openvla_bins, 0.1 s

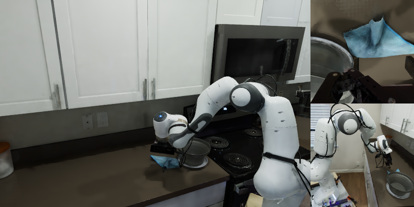R 70 310 1251, 12 71 69, -97 -7 24, 73. Camera 794, 0 -95 -30

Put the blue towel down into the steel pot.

128 128 128 128 128 128 211
